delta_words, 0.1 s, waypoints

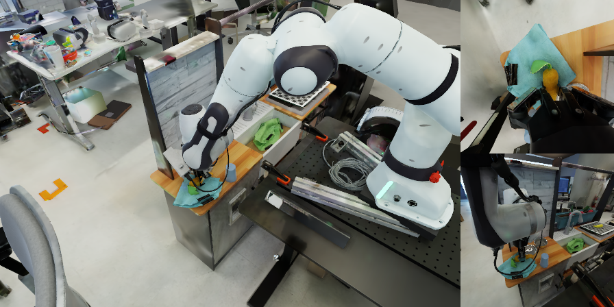R -122 877 736, 0 100 0, -59 0 81, 26. Camera 898, 0 70 71, 100 0 0

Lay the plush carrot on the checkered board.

R right 23 up 67 away 22 tipaway 0 close 26
